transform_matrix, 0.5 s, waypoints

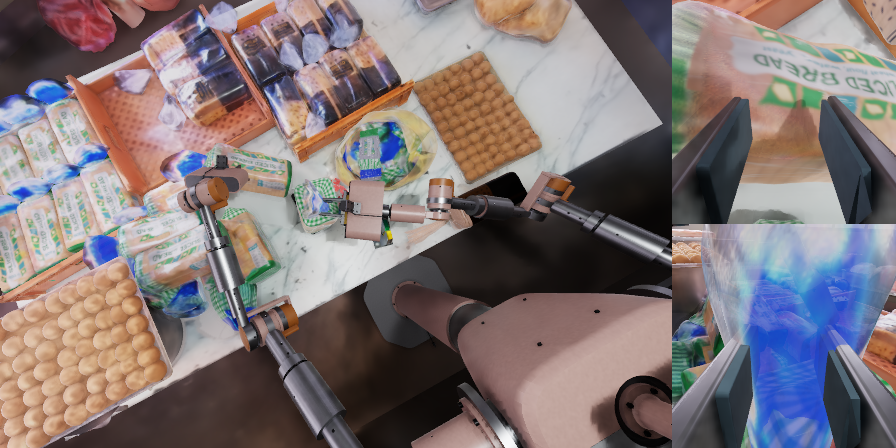R 519 257 332, 54 83 -12, 84 -54 5, 26. L 785 437 175, 48 -27 -84, -50 -87 -1, 32. Camera 372 288 1048, 12 -7 -99, -46 -89 0
right matrix: 0.026 0.839 0.543 0.519 0.126 -0.542 0.831 0.257 0.992 0.047 -0.119 0.332; gripper: 0.026
left matrix: 0.725 -0.497 0.478 0.785 -0.418 -0.868 -0.268 0.437 0.548 -0.005 -0.837 0.175; gripper: 0.032

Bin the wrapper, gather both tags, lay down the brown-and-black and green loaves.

right matrix: 0.038 0.833 0.553 0.508 0.130 -0.552 0.823 0.251 0.991 0.040 -0.129 0.365; gripper: 0.022
left matrix: 0.735 -0.496 0.463 0.784 -0.416 -0.869 -0.270 0.436 0.536 0.006 -0.844 0.173; gripper: 0.030
